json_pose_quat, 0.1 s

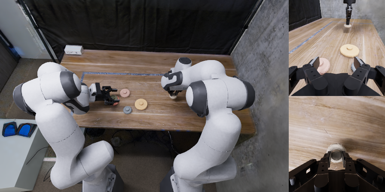R 533 -202 89, 0 2 -100, 21 -98 -2, 25. L 499 190 96, 27 -89 -37, -96 -28 -2, 79. Camera -157 15 1114, 54 -1 -84, 2 -100 2
{"right": {"position": [0.533, -0.202, 0.089], "rotation": [0.011, -0.994, -0.107, -0.003], "gripper": 0.025}, "left": {"position": [0.499, 0.190, 0.096], "rotation": [0.330, 0.661, -0.500, 0.452], "gripper": 0.079}}

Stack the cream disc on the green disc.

{"right": {"position": [0.518, -0.176, 0.106], "rotation": [0.002, -0.995, -0.103, 0.000], "gripper": 0.000}, "left": {"position": [0.495, 0.158, 0.099], "rotation": [0.339, 0.661, -0.498, 0.447]}}
